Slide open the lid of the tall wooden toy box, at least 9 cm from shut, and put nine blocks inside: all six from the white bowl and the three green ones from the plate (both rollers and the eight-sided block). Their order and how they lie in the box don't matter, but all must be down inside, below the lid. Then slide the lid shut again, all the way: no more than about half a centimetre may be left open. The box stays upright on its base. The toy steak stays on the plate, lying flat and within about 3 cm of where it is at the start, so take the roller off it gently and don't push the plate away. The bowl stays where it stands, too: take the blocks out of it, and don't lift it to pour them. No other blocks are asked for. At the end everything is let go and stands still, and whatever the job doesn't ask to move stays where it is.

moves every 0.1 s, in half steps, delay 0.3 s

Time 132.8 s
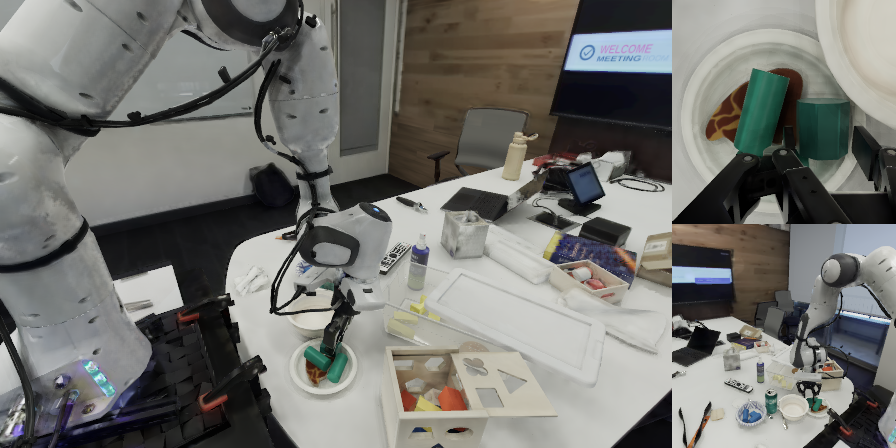C527 R494651387476597497542514590046e463483374

R507506503500500500463
R507506503500500500463
R507506503500500500463
R507506503
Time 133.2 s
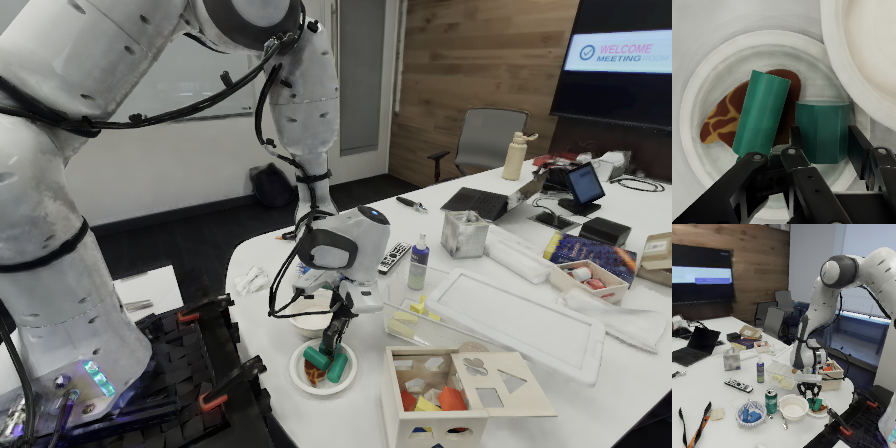C527 R494651387476597497542514590037e464484375

R505506503
R505506503
R504506501
R502496500
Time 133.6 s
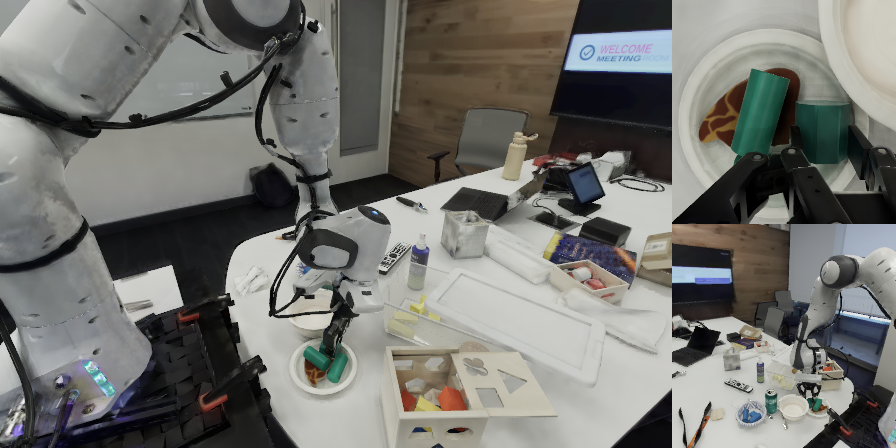C527 R494651387476597497542513590037e464483374

R500486498
R502466498
R504446497
R508420497
R506396497500502502490
R501380494500504502490
R496374488500506502490
R495374479500510500490
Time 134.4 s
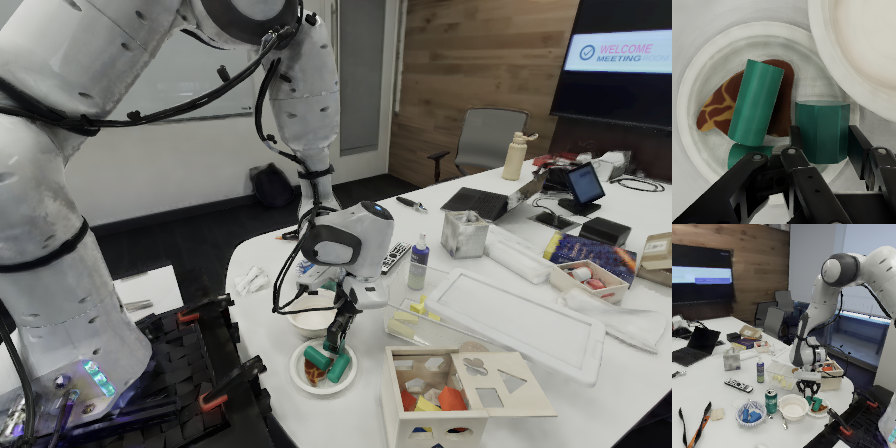C527 R498646388477597498543512590037e462480373

R495378468500512500490
R501388455500514500490
R506396446500516500490
R512410435500516500490
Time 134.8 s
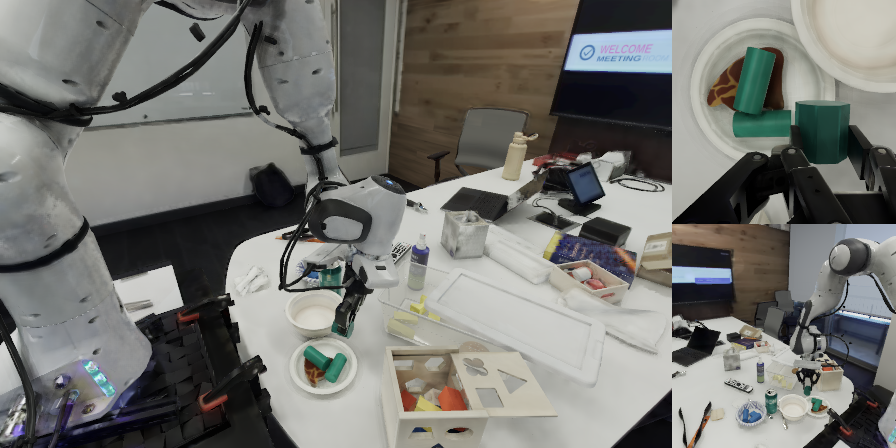C527 R502632387479598501546509588037e456471369

R515420431500516500490
R521430426500516500490
R524438423500514500490
R528446423502512500490
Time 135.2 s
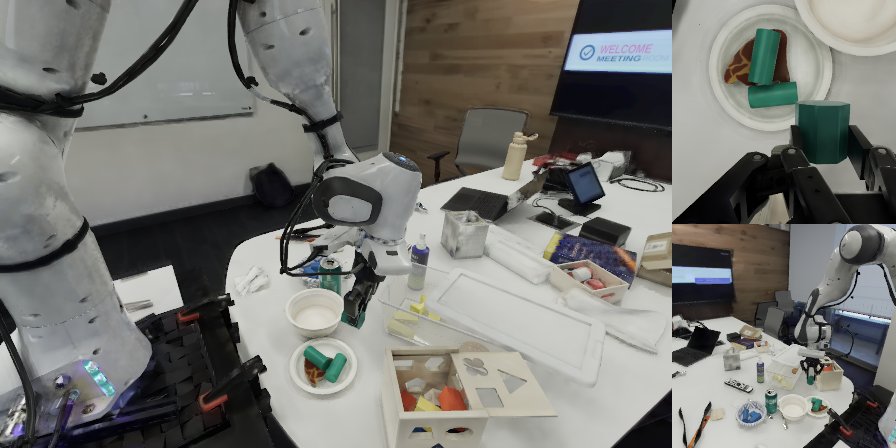C527 R508621381481598504553506584037e452464363

R533452424502512500490
R539458427502510500490
R544462430504510499490
R548468432504512499490
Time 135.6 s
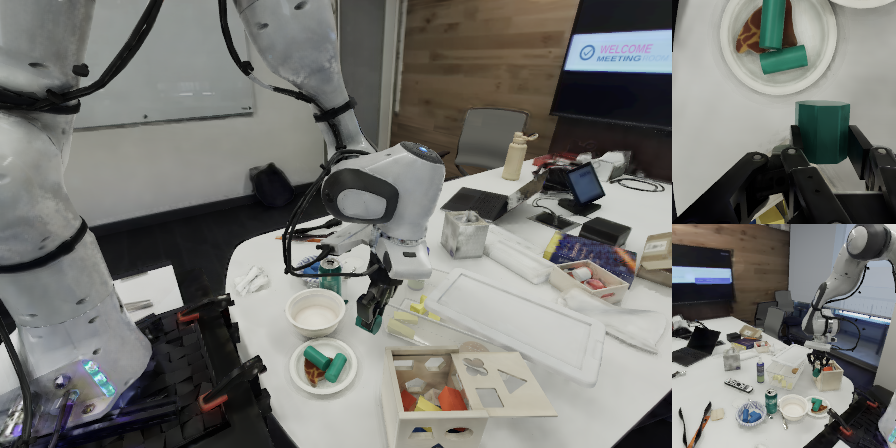C527 R516615370484598507560504580037e451461358

R550472433504512499490
R531480455504508501490
R530488461505506503490
R527494467503504504490
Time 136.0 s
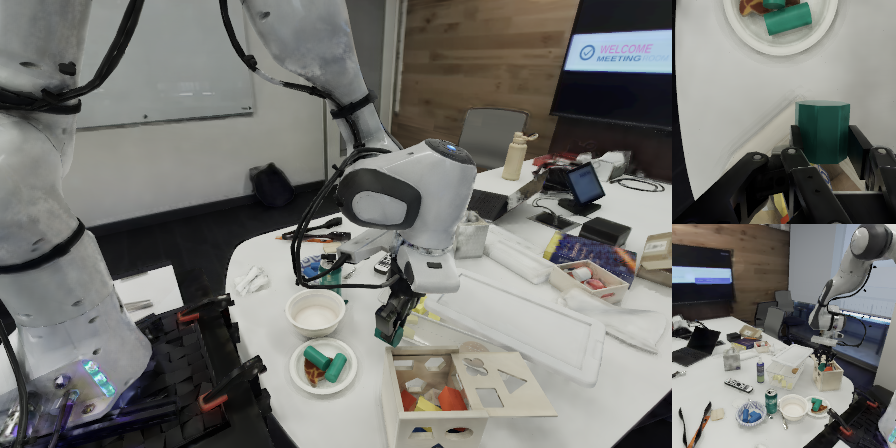C527 R524612359487599509566501576037e453461353

R530498469503504504490
R528498469
R524498472
R519496477
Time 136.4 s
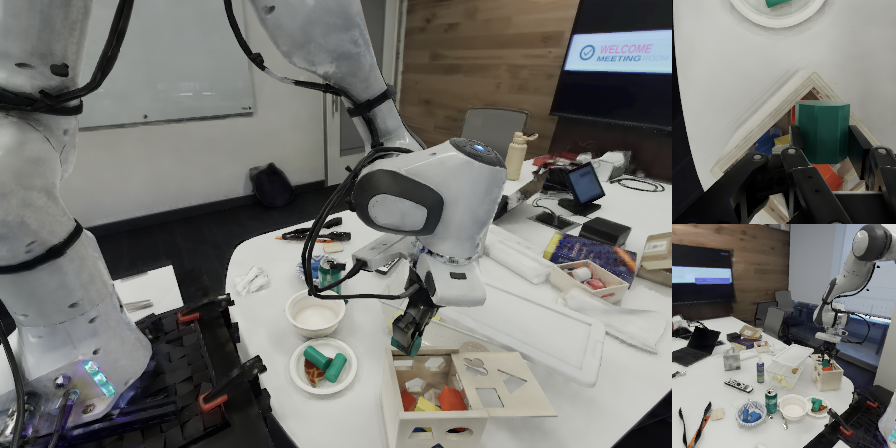C527 R530610352489599511568499574037e455461350

R513496482
R508496487
R506496489
R506496489
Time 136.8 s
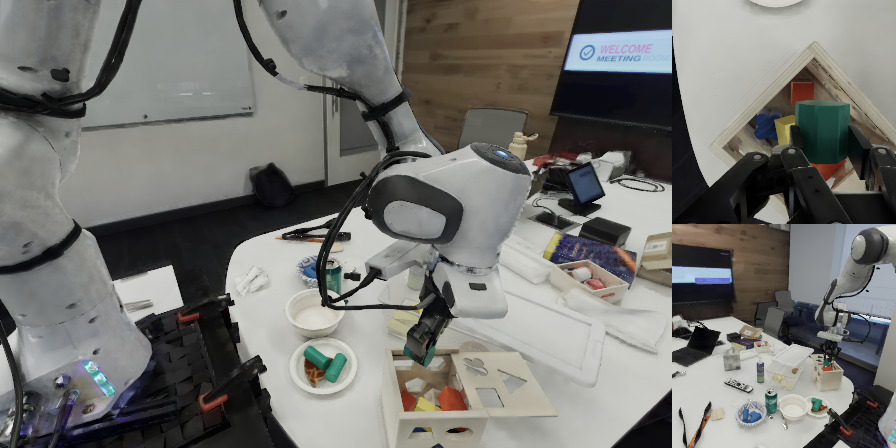C527 R534611348489599512568499573037e457463349

R506494487
R504494487
R501494492
R495494495
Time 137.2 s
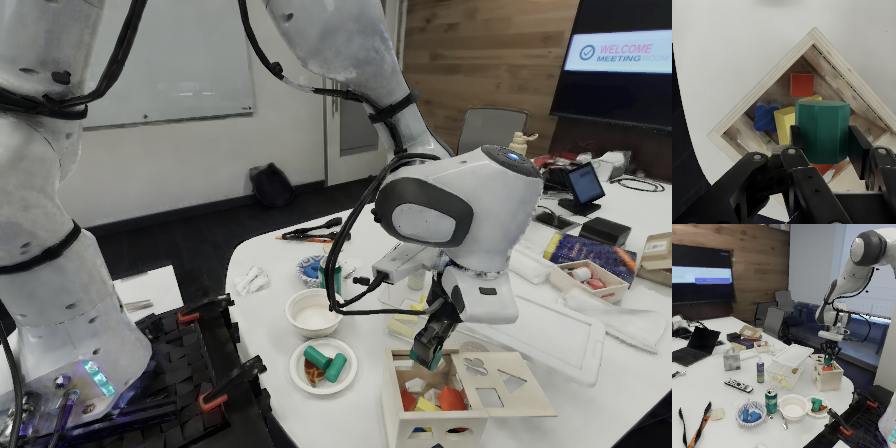C527 R536611347489599512568499573037e458464349

R494494499
R492494499
R492494499
R494494499
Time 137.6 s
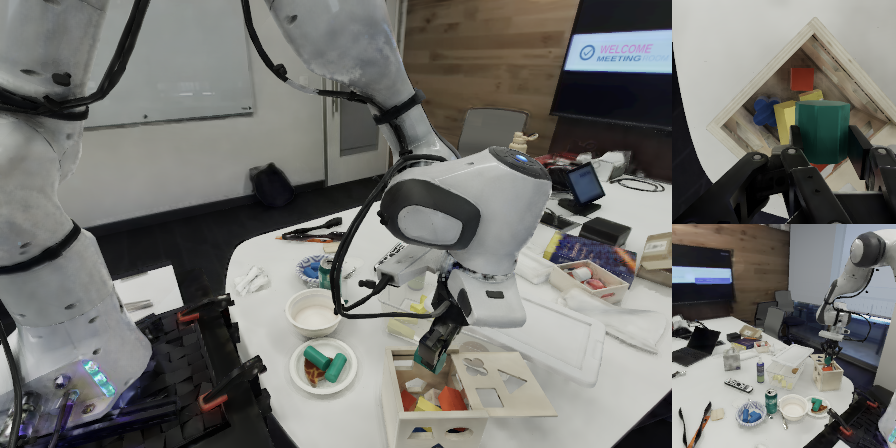C527 R537611346489599512568499573037e459465348

R496494499
R496496501
R498496500
R498496502
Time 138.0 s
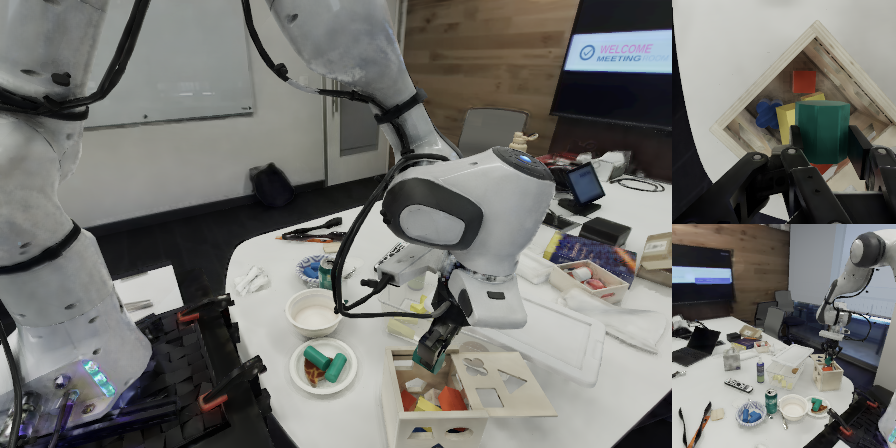C527 R536611346487598512568500573037e459465348

R498496502
R498496502
hold
hold
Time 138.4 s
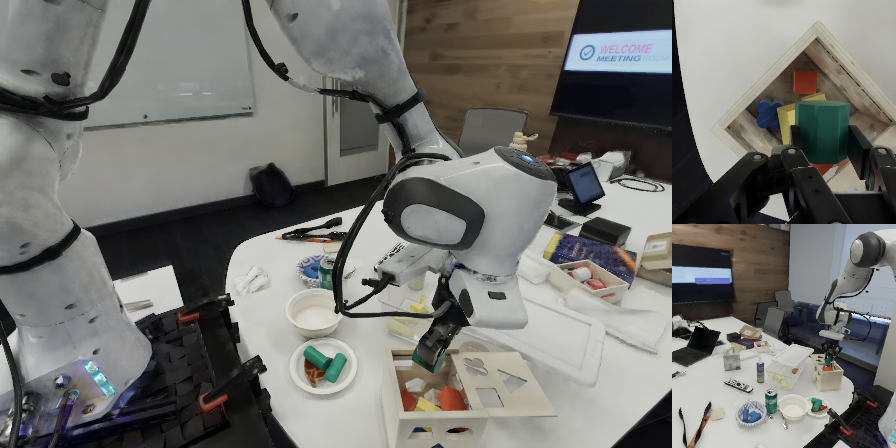C527 R536610346487598512568500573037e459465348

hold
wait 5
R496500499
R496502499
R496502499
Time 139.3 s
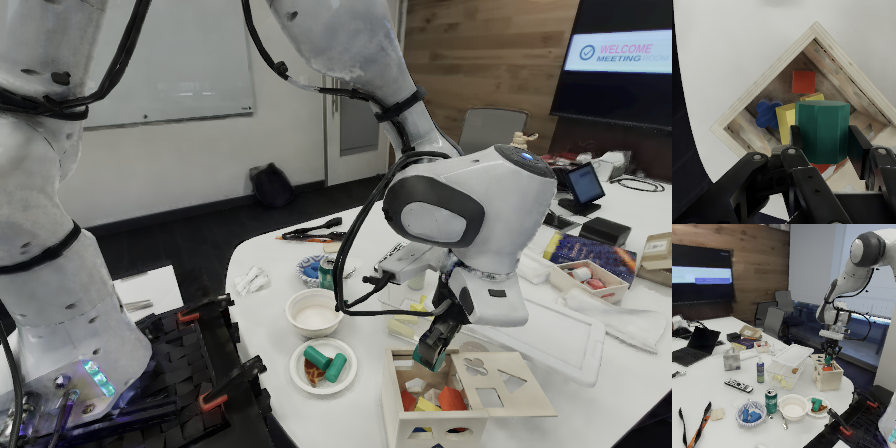C527 R536610346487598512568500573037e459465349

R496502499
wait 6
R495506507509502509490
R488514516519502517490
R485526523523502521490
R496536527525502520490
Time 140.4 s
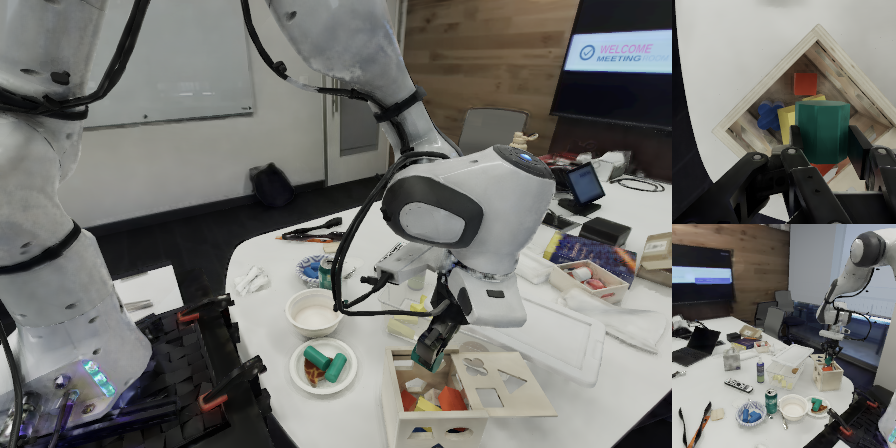C527 R535610346486598512568501573037e459465348

R505548521518500513490
R511556517513498506490
R514548514509498503490
R516536512506498501490
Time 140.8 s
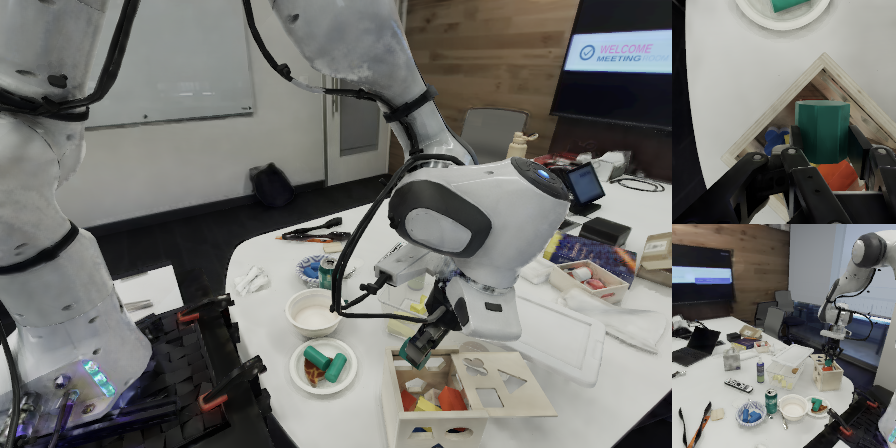C527 R531612348477595522570501572037e461466346

R522524509
R524518508
R521516507
R519518507
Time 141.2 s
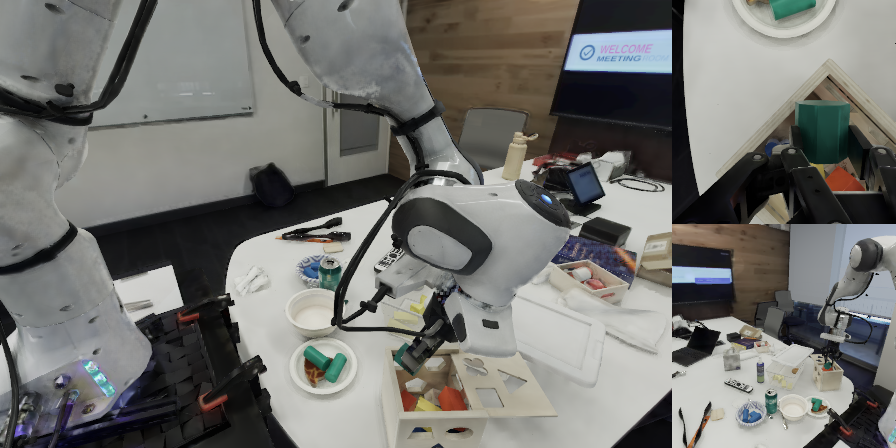C527 R530616349475594523569501572037e463469346

R517530505
R511540502
R506556501
R504568499
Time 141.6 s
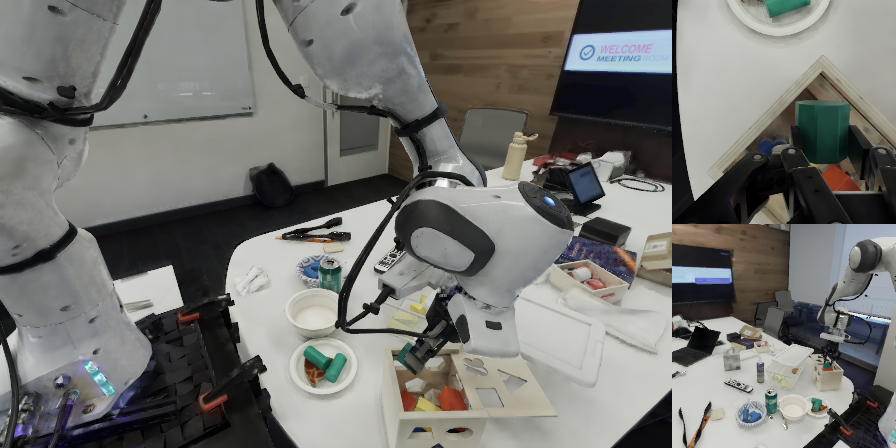C527 R532617350476594524569499572037e465470346

R506574499
R508574499
R510566498
R510556498
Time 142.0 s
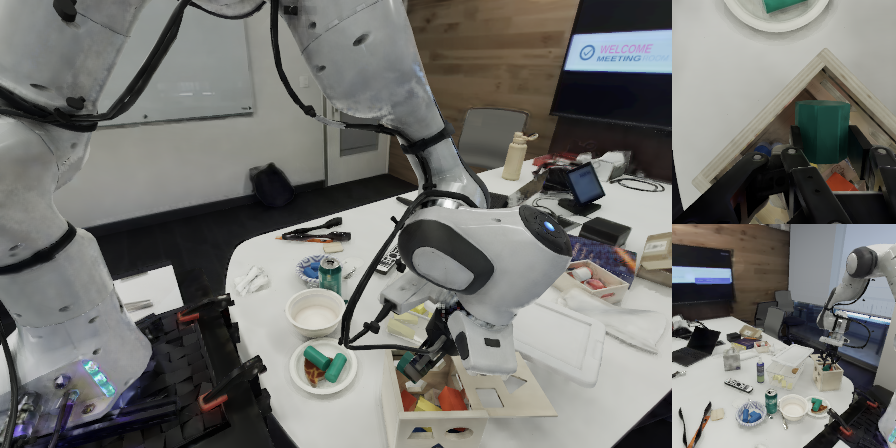C527 R531625350474593526569499572037e469475346

R510546498
R510538498
R510530496
R510524496
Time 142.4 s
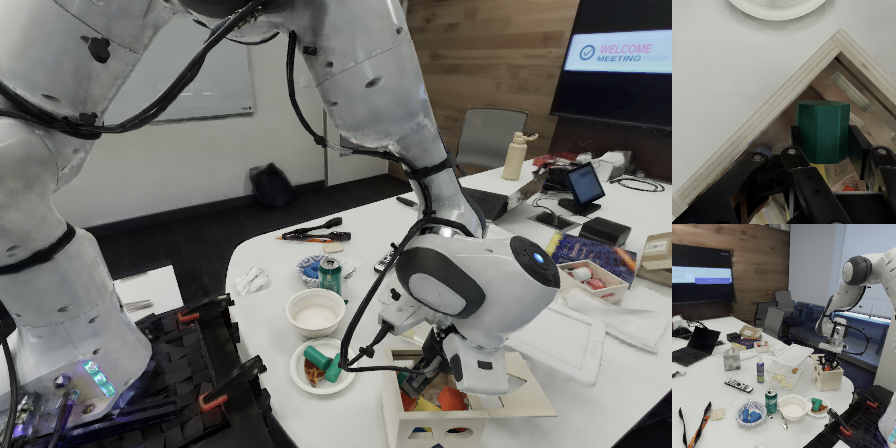C527 R531634350474593525569500572037e473481346

R510516496497500496514
R508510499497500496508
R508504499499500496508
R506502499
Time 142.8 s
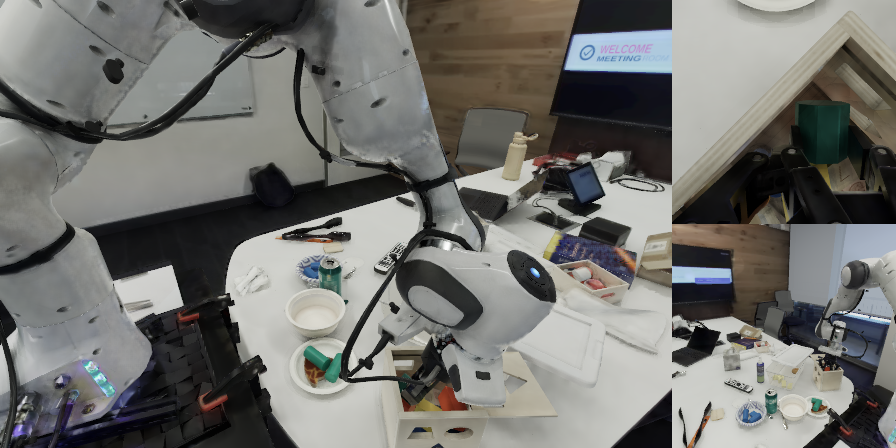C527 R531638350474593525569500572037e474484346

R504502497
R504502497
hold
hold
